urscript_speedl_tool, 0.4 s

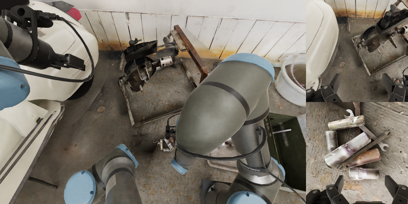R 125 915 215, 0 100 -3, 7 3 100, 87. L -305 323 335, 4 87 49, 99 2 -11, 88. Camera 939, -5 87 50, 100 5 0

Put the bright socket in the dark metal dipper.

speedl(in_tool([0.000, 0.000, 0.011, 0.00, 0.00, 0.00]), a=5) # right
rq_move(3) # right
speedl(in_tool([0.000, 0.000, 0.000, 0.00, 0.00, 0.00]), a=5) # left
rq_move(0) # left
